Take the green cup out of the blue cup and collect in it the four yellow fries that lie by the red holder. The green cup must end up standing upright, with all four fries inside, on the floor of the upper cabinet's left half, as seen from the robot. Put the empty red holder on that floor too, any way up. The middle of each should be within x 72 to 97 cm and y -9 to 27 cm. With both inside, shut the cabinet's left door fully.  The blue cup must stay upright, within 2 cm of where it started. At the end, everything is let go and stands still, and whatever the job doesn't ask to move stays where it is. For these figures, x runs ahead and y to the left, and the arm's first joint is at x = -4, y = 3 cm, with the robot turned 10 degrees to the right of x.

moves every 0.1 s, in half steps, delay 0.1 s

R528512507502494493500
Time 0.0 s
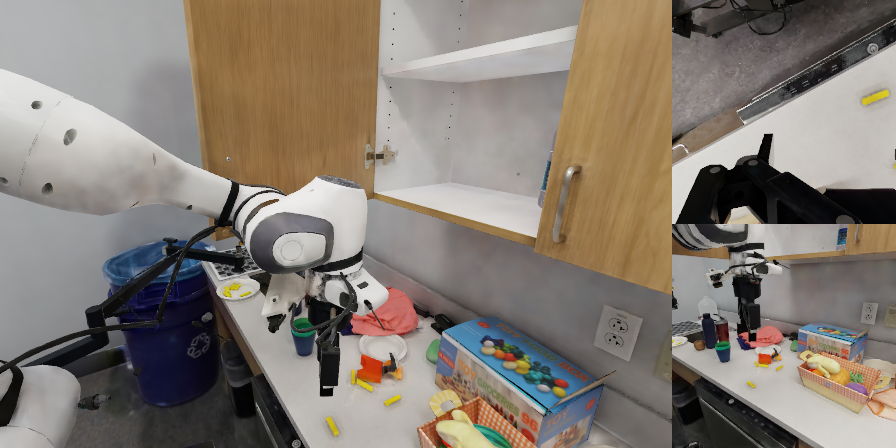C518 R500611363492600501492498600089e403511307

R555524516501486485500
R559526517502486482500
R571534519501482480500
R580536520500480477500
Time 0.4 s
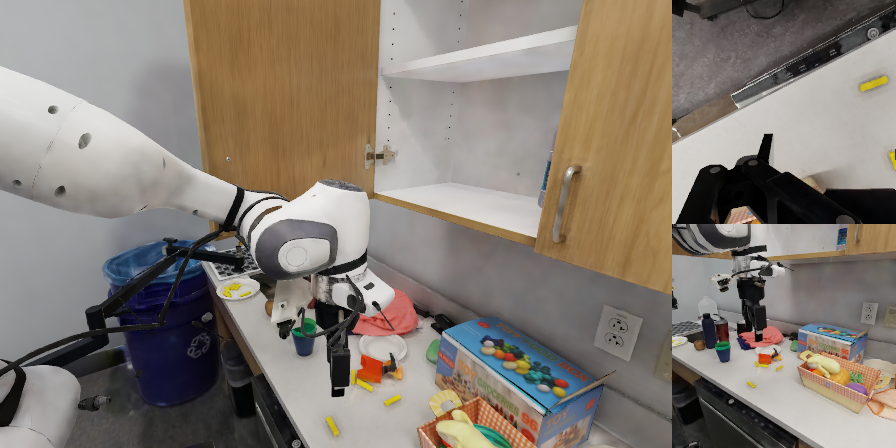C518 R506613365498600502488497599089e406511308

R589538523501476474500
R575532517499480479500
R577534519499480479500
R584534520500478477500
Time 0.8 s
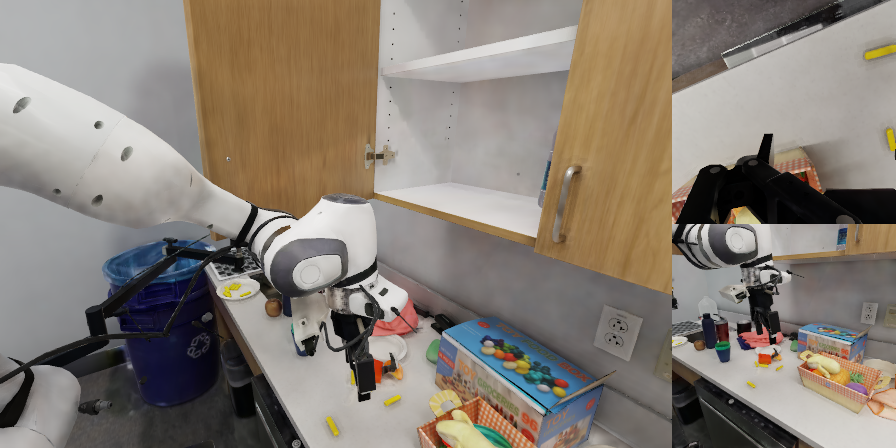C518 R516618368508600504478498598089e413511311

R596534524500476472500
R582528519501480478500
R582530521501478478500
R587532528502474476500
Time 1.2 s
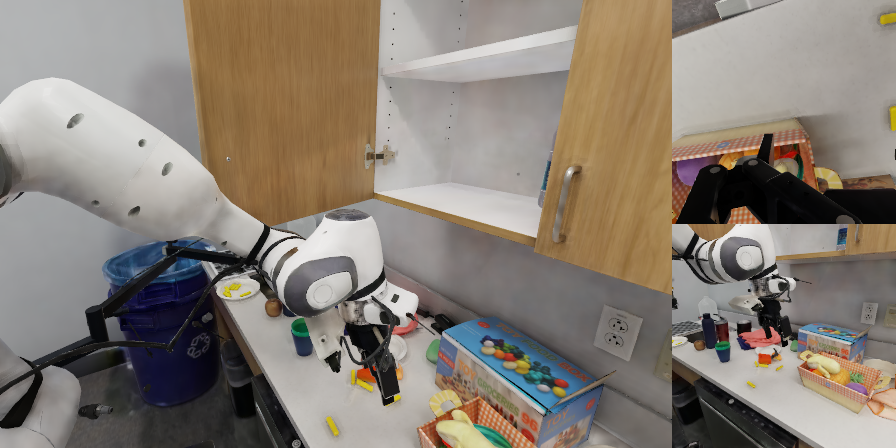C518 R527623371519598506469500595089e420511314

R592532530501472474500
R591538539500466472500
R592542547500462470500
R573532542500468477500
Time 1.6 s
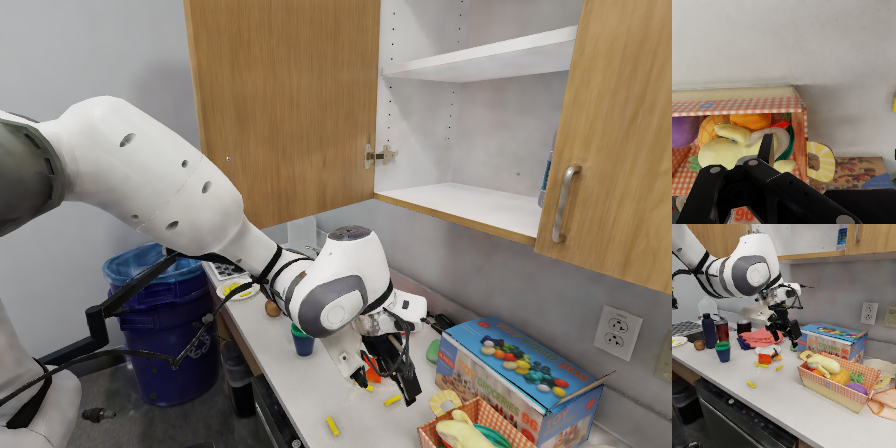C518 R537628375530595511457503590089e428512317

R564534547500464477500
R560532555499458475500
R554532565500452472500
R546536573499448475500
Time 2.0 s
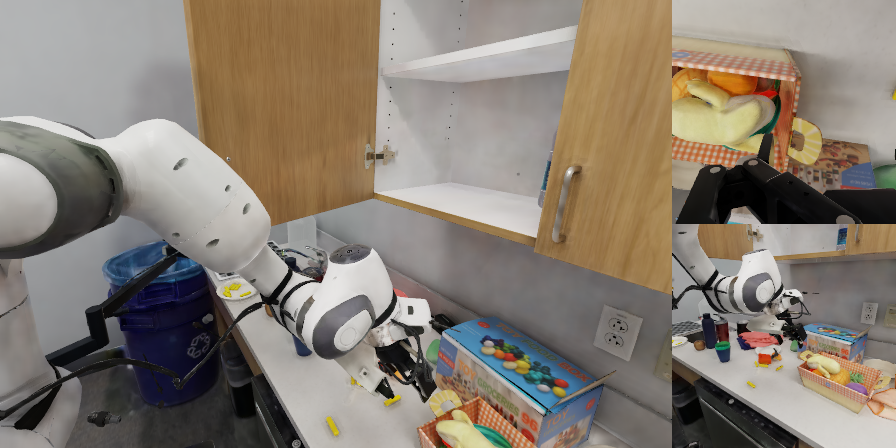C518 R544634382538591517442509581089e438515321

R533538579499446475500
R527536584498444477500
R518532585498444477500
R514528584498444477500
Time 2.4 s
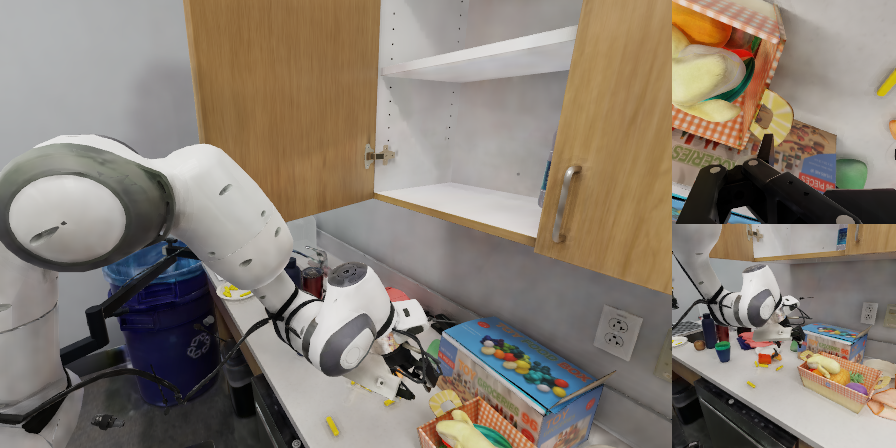C518 R547640393542587527424516563089e446519324

R508526585498444477500
R501526585499442479500
R499524584497442480500
R498522582496442482500
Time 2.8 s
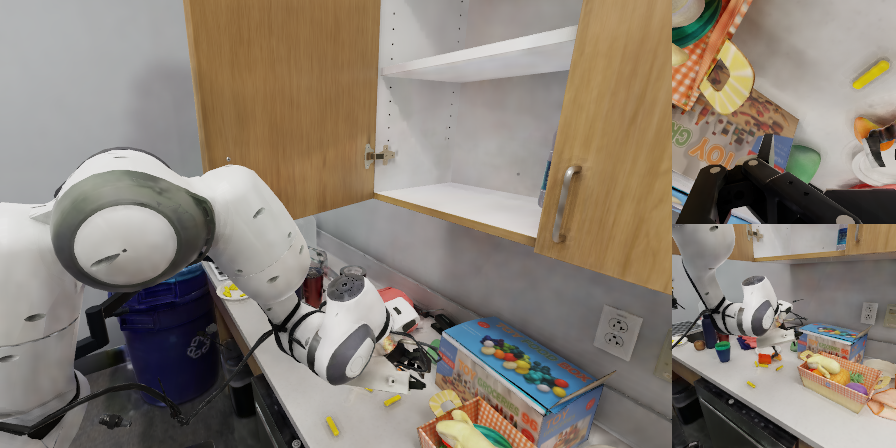C518 R545644405540584537412525539089e454523325

R497520578494442483500
R496518576494444483500
R495518572490444484500
R493518569488444485500
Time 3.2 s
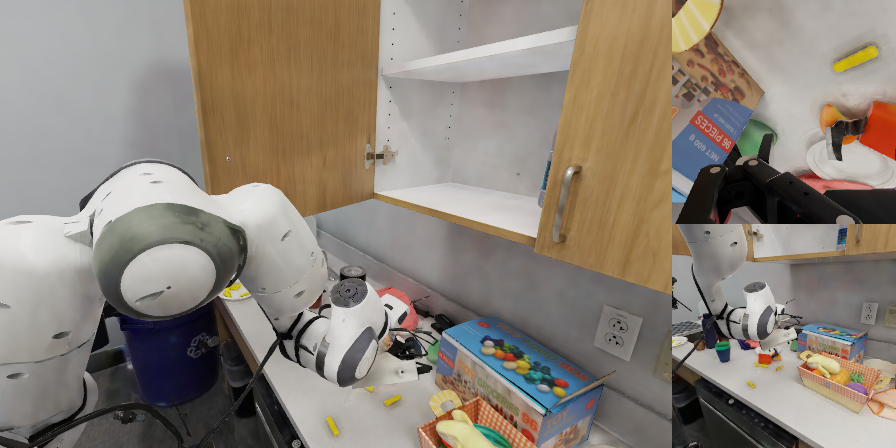C518 R541648415535583545406533512089e462528324

R491518563485444488500
R492516558483444489500
R492514554479446489500
R493512550477446489500
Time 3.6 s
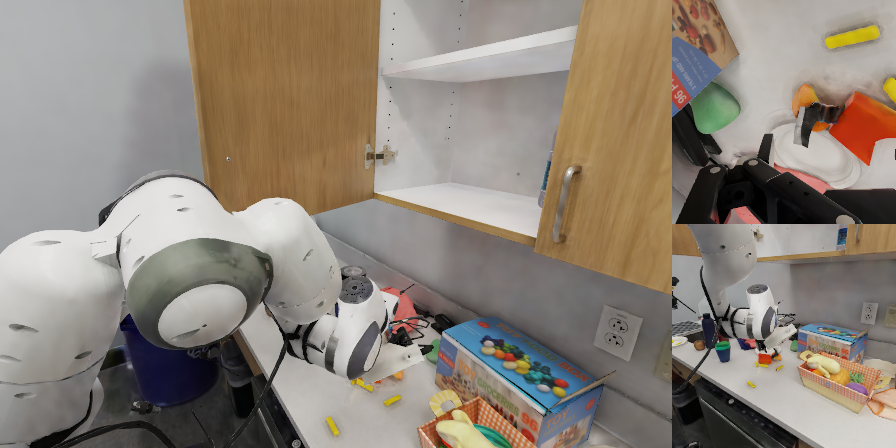C518 R538651423527584547408537487089e467532322

R491510546475448490500
R490508542475448490500
R490506536473450491500
R490506531471450491500
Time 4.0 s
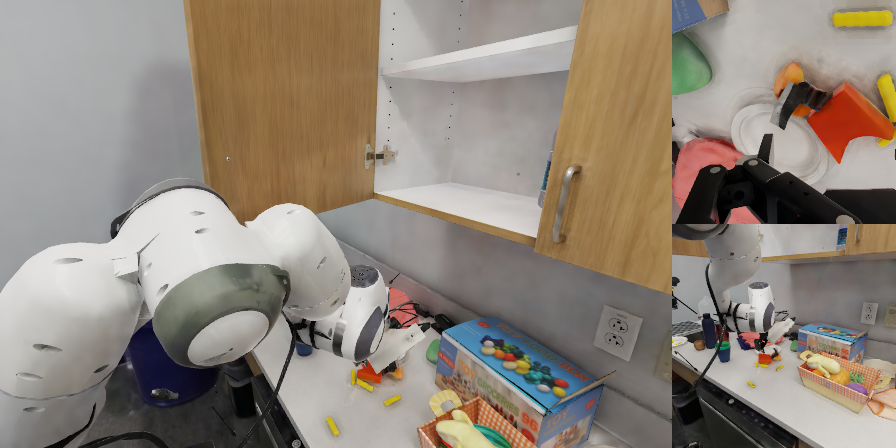C518 R533653430518589541418537456089e471536322

R489504528469450490500
R491504527467452491500
R488504526465452492500
R488502526465454492500
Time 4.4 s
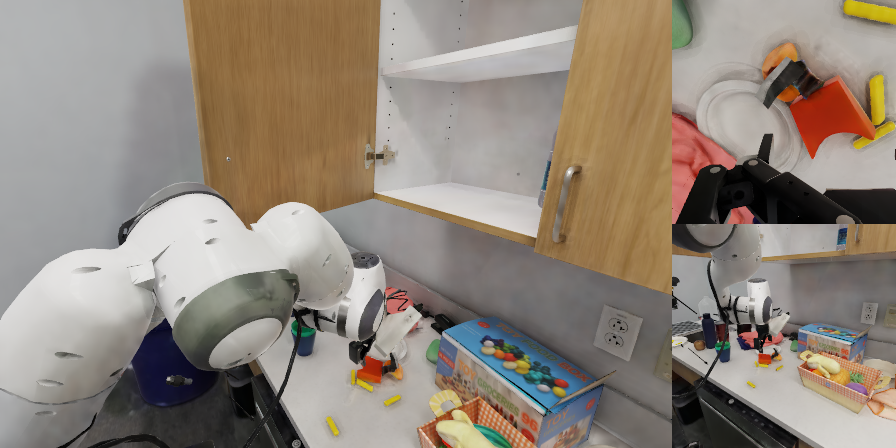C518 R530654433512594530433530433089e473538324

R488502526465454492500
R488502526464454490500
R497500520476466492500
R500500517476468494500
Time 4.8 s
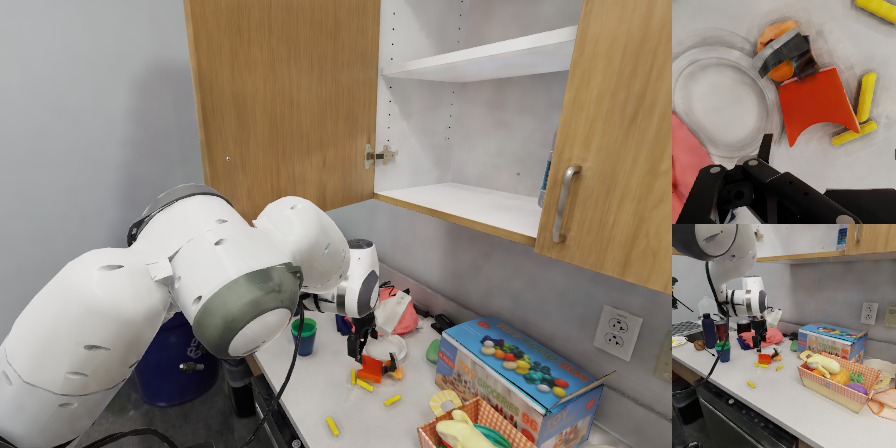C518 R525655436510598516451519415089e473540330

R505502513478470493500
R504502511476472494500
R503502514478472493500
R501502515478472493500
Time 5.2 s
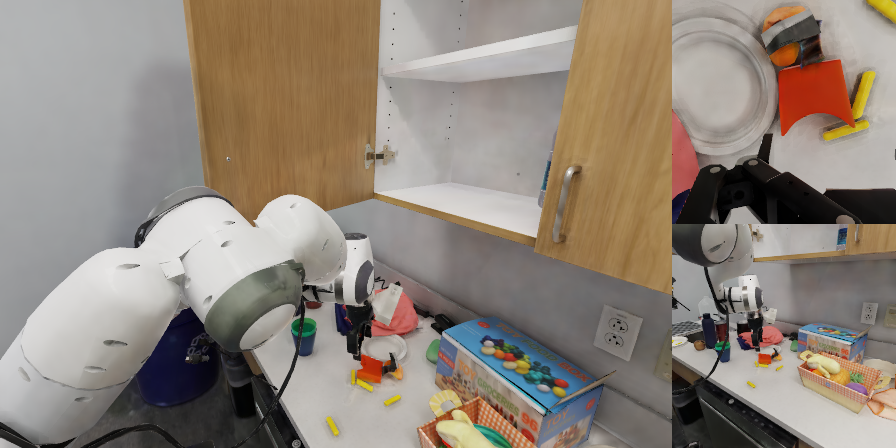C518 R523655438511599507464510407089e472541334

R501502515476472494500
R507502512481476494500
R510500511487484494500
R515500507492492496500
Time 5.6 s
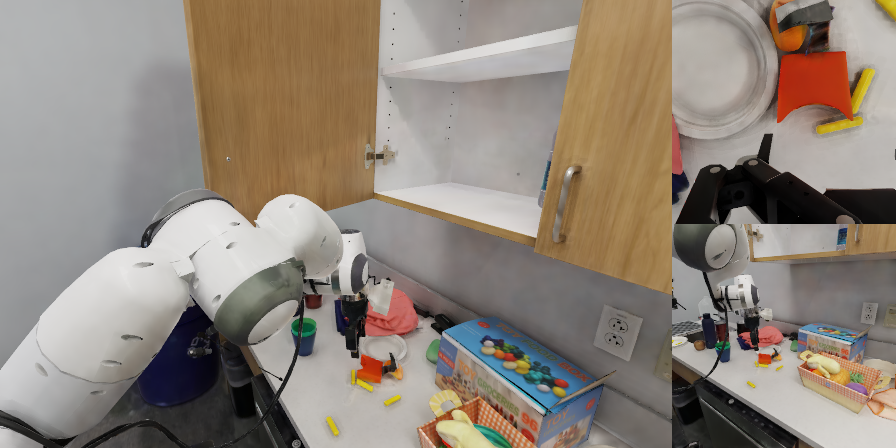C518 R520656439512599499476502403089e472543338

R520500501494496496500
R519498499497498497500
R518498502
R511498502
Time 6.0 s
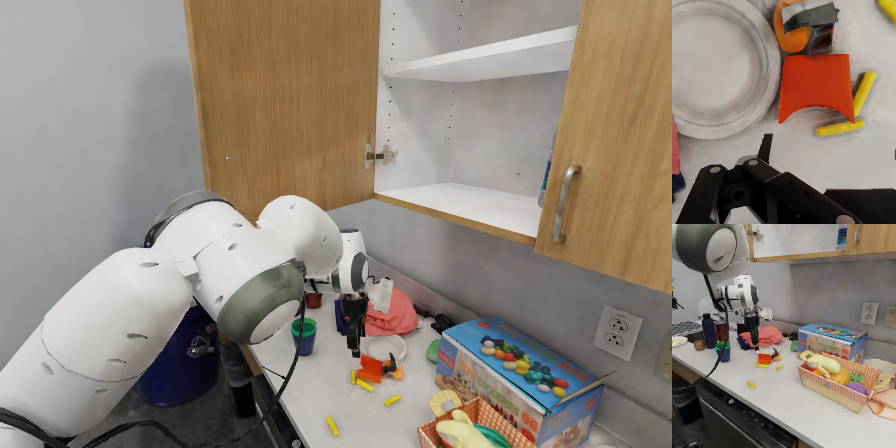C518 R521656439512599498478500403089e472544339

R508498504
hold
hold
hold
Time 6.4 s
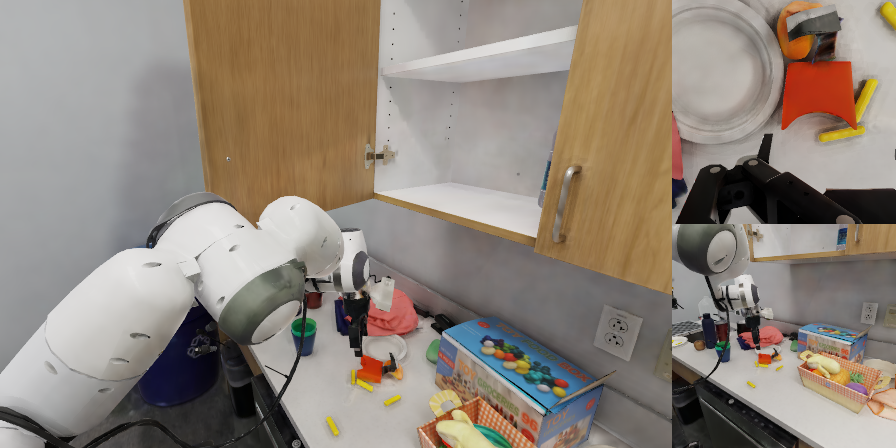C518 R523655440513599497478500402089e472545340

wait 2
R504518499
R509536501
R511554502
R514562508
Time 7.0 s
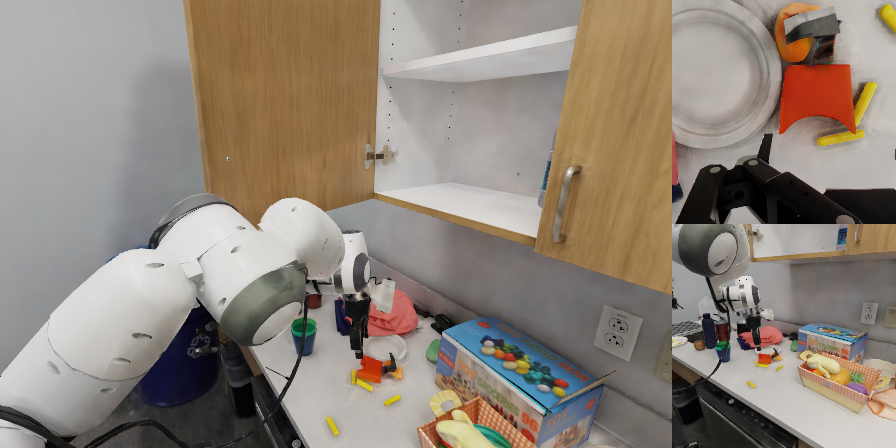C518 R523658439514599496478499402089e473546340

R512562510
R512558515
R510550516506502500500
R508544516506502498500
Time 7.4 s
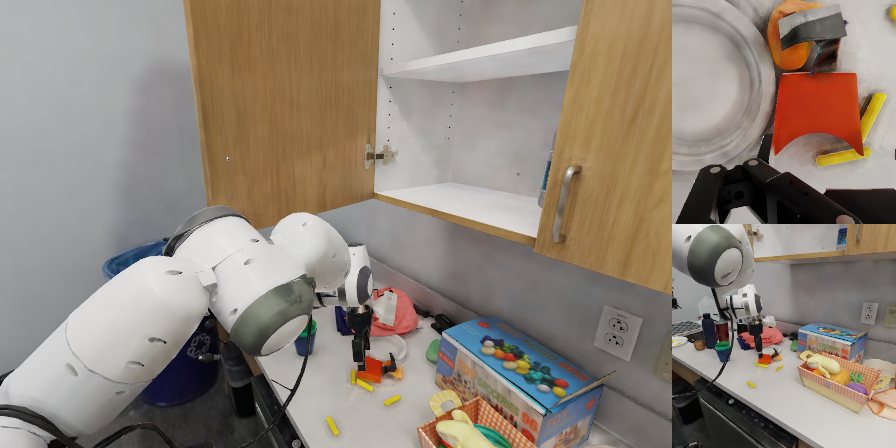C518 R525667438513599494479497402089e475550342

R506534517508502497500
R506526515508502497500
R504514516508504499500
R503506514508504499500
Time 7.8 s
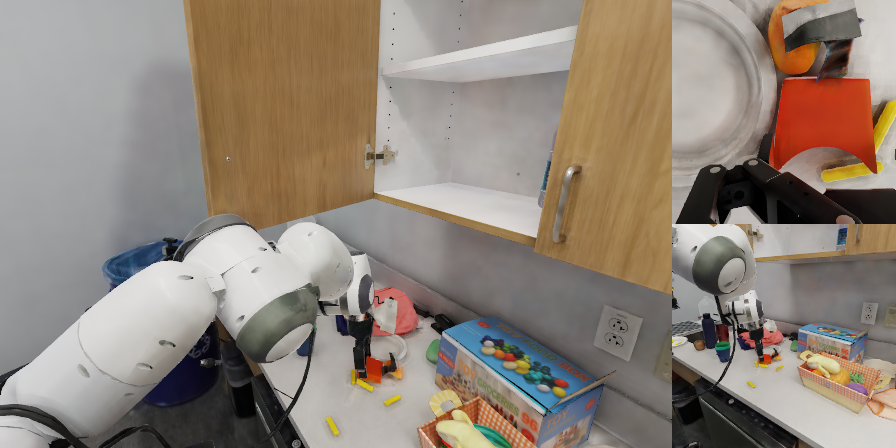C518 R526672438513599494480496402089e476554344

R503502514508504497500
R500500513508504497500
R500500513506504498500
R500500513506504500500
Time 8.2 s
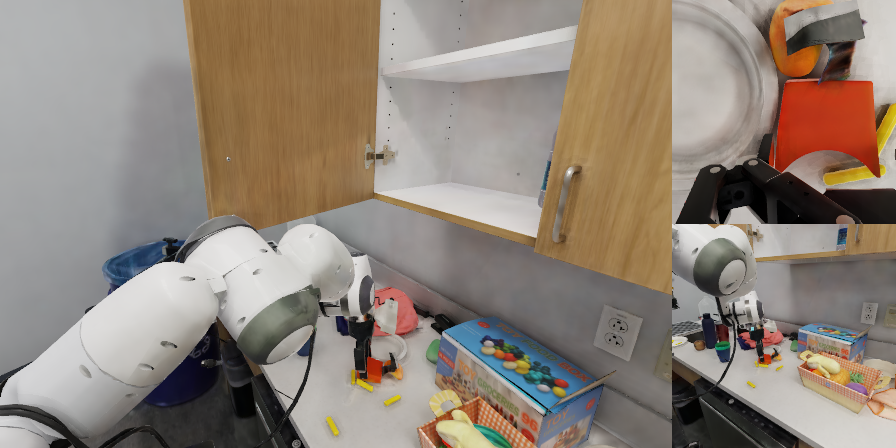C518 R526673439513599494480497402089e476554344

R499502509506502498460
R499502504504502499460
R498502501502502499460
R497502497500500500460
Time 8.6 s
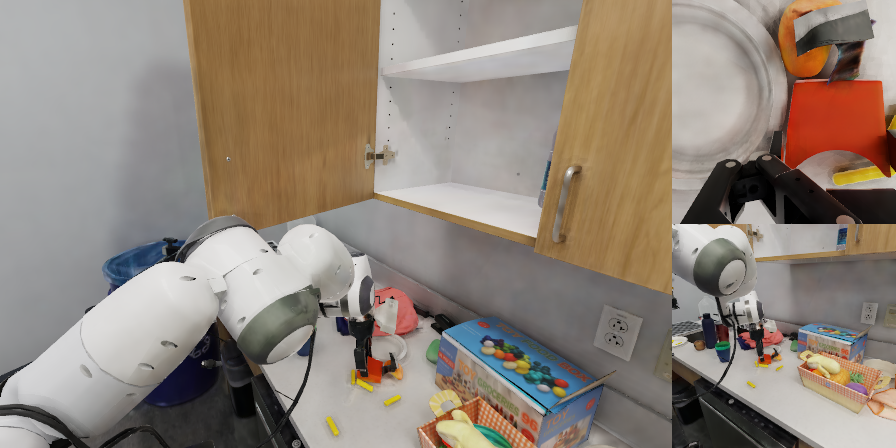C518 R527672440514599497478500402074e476554344

R497502497500500500460
R497502497500500500460
R497502497500500500460
R497502497
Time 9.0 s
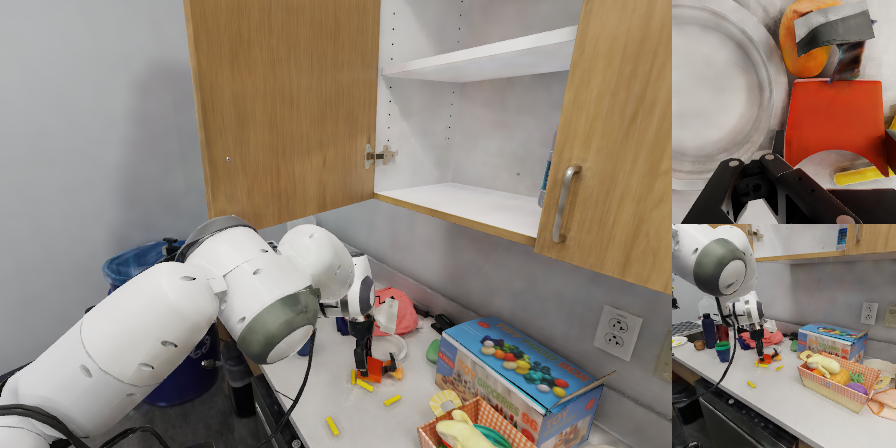C518 R527672440514599497478500402073e476554344

R497502497
R497502497
R496502495
R496470495
R496440495
R498394490503504503490
R499354485507508508490
R500348466514518516490
R503360445520524520490
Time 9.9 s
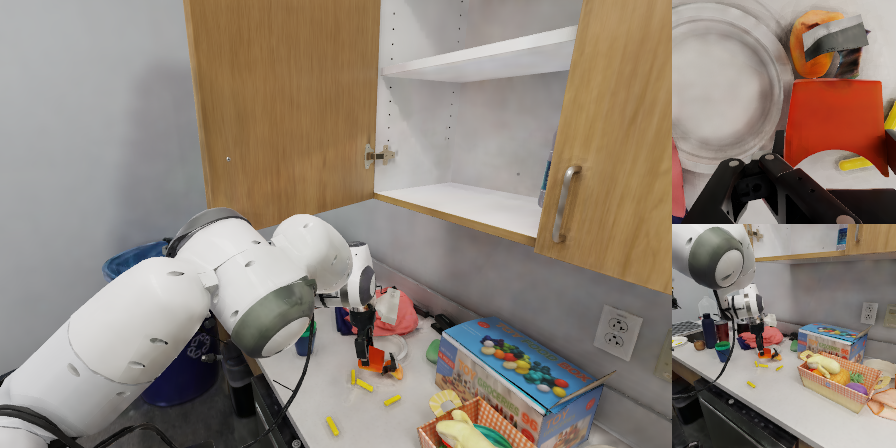C518 R528662442514599501475505403073e475549341

R503392433524528525490
R502418431529530528490
R500434441534530528490
R499440449536530527490
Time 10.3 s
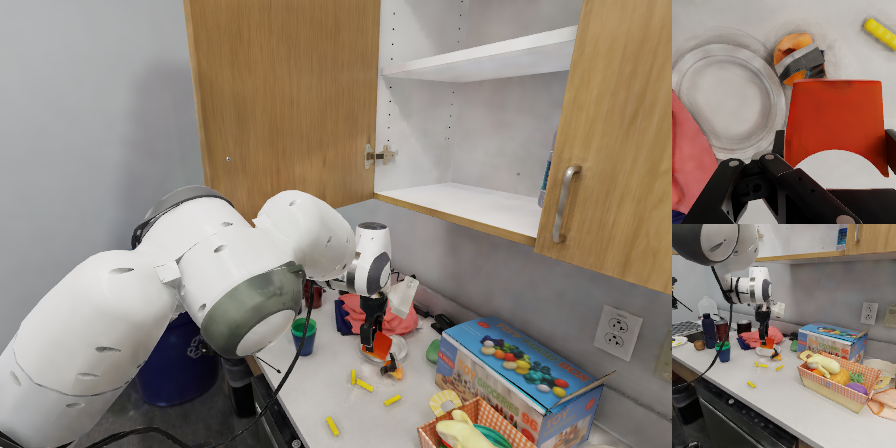C518 R531647435505599513458514410073e473540329

R496432459537530525490
R494422466537530525490
R492406473536528523490
R492394477536528523490
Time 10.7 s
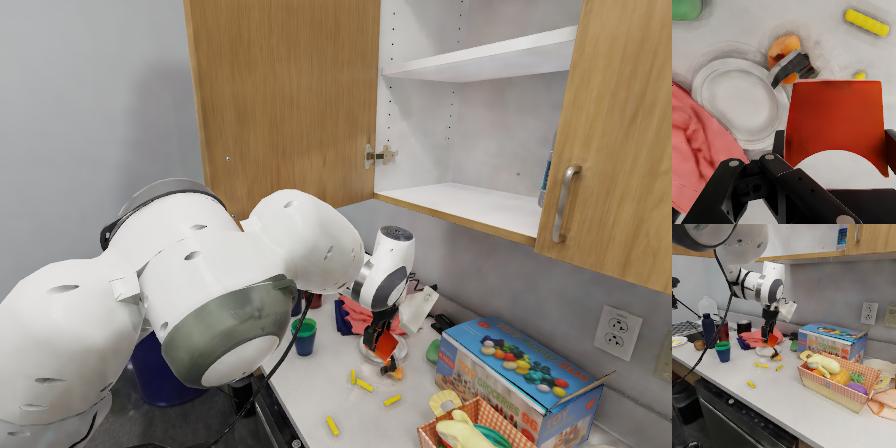C518 R533641429497596529442522421073e473537318

R490380484537528520490
R490370491537530520490
R488358496538530518490
R487350500538530518490
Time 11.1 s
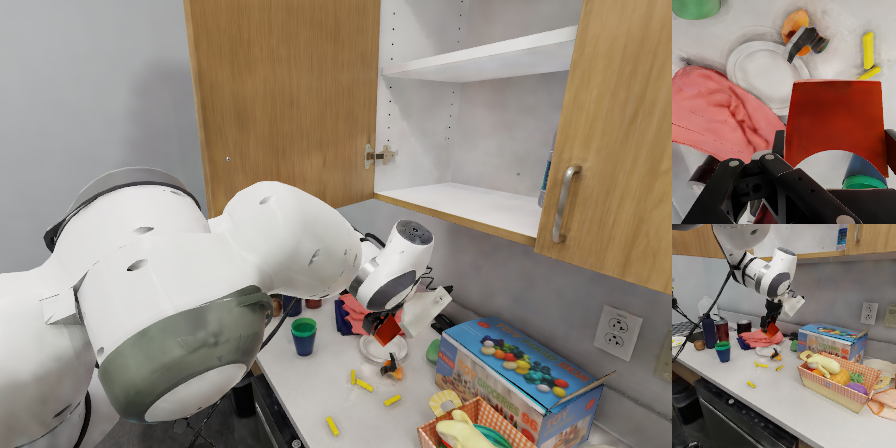C518 R533624427492586550425528440073e469533305

R485340506538530518490
R486336507537530519490
R487332511537532519490
R488332513537532520490
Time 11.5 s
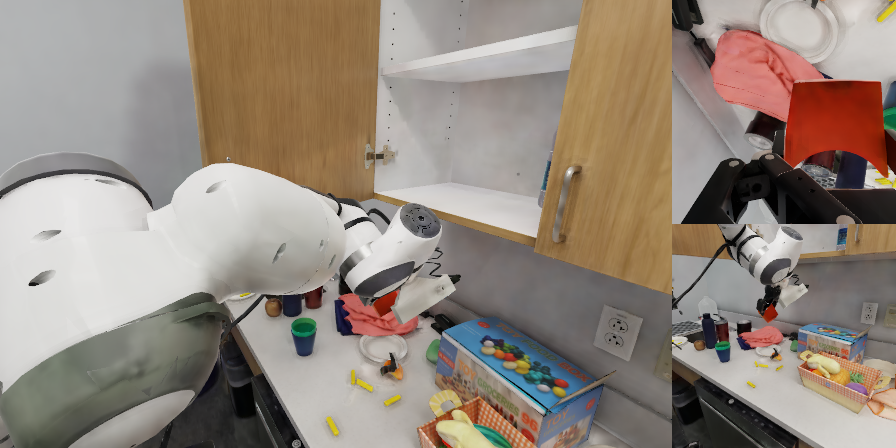C518 R532603428494574567414530459073e464529295

R489332510539532520490
R493330509539532520490
R497328503541532519490
R500324500543532518490
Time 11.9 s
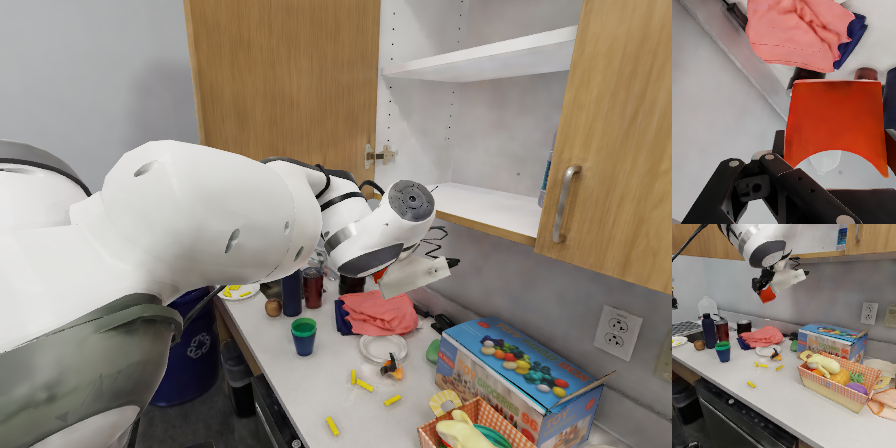C518 R532581429501561579406527480073e458527288

R504324492545534518490
R507324485545534518490
R512326474544534516490
R515326467543534514490
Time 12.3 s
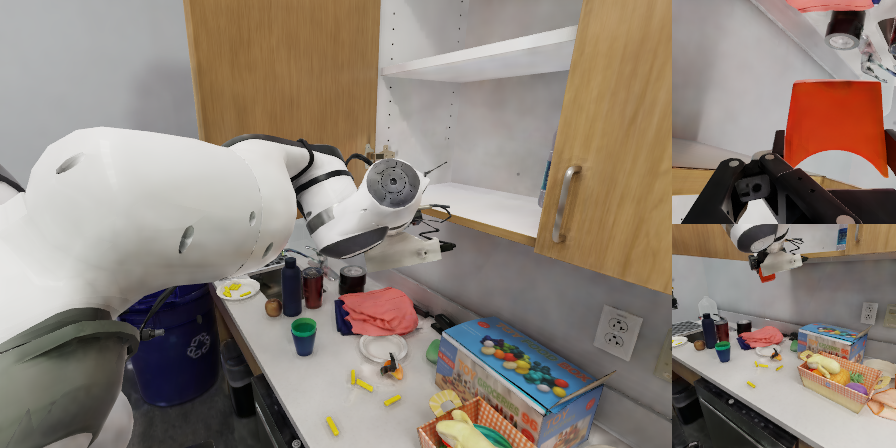C518 R534560429512545589402520504073e454526282

R522328460543534512490
R526330454541536513490
R537340474541536513490
R549350495538536512490
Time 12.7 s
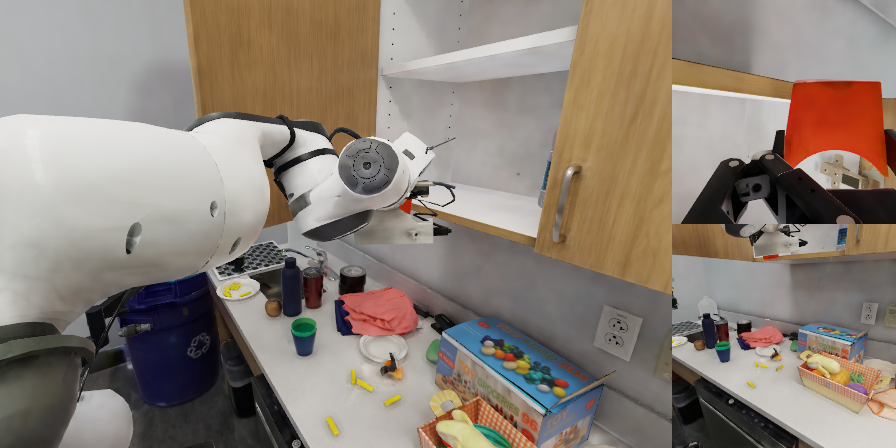C518 R537541425526530592403511523073e450526277

R552392532529526509490
R553424564521518505490
R557450586513512502490
R549458569508508499490
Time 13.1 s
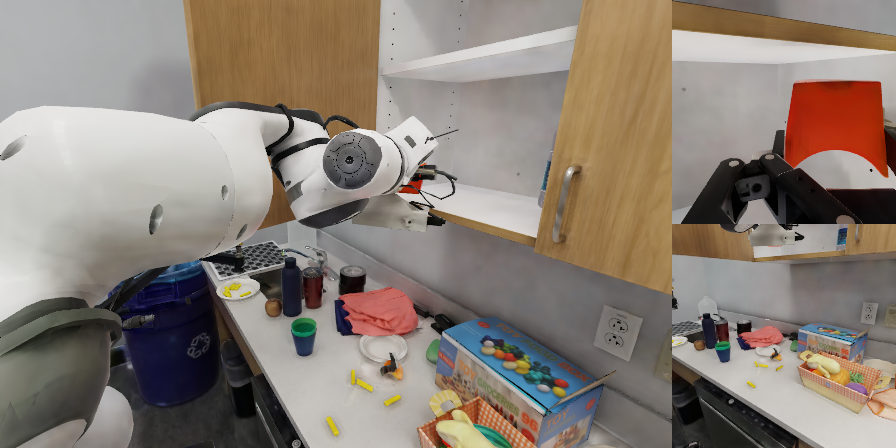C518 R543529425538518591408501538073e452526281

R549462569506506498490
R550464567506504498490
R552470573504504499490
R544468563
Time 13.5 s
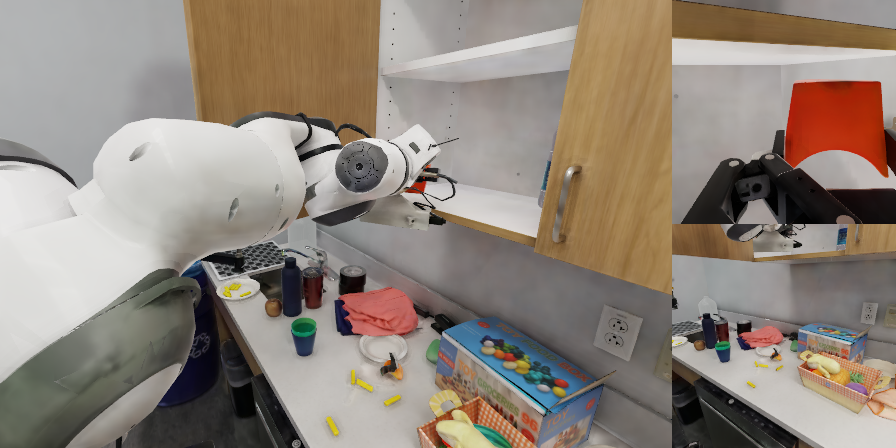C518 R549531438540516590409499540073e460527292

R540466556
R536460546504502494490
R534460541504502494490
R532462535502502495490
